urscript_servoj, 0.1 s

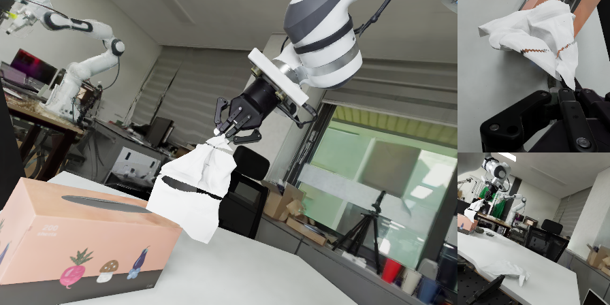R joints 36 7 -6 -120 25 137 35, 507 352 297, 5 32 -95, 36 88 32, 7. Camera 43 465 261, 95 -31 7, -30 -85 44
servoj([0.6315, 0.1225, -0.1007, -2.0963, 0.4356, 2.3977, 0.6130])
rq_move(235)

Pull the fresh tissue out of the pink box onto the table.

servoj([0.6092, 0.0100, -0.1592, -2.3116, 0.3105, 2.5173, 0.9527])
rq_move(255)
